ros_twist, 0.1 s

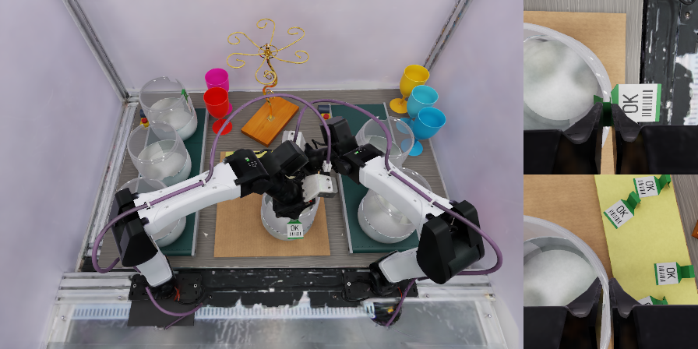R 281 -54 174, 19 82 -55, 98 -17 8, 7. L 143 -65 198, -8 -60 -80, -99 -1 11, 8. Camera -169 8 955, 49 2 -87, -1 -100 -2

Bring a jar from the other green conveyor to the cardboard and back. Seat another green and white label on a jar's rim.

right_twist: {linear: {x: 0.000, y: 0.000, z: 0.000}, angular: {x: 0.00, y: 0.00, z: 0.00}}
right_gripper: {position: 0.000}
left_twist: {linear: {x: -0.005, y: 0.011, z: -0.007}, angular: {x: 0.04, y: 0.02, z: 0.02}}
left_gripper: {position: 0.047}
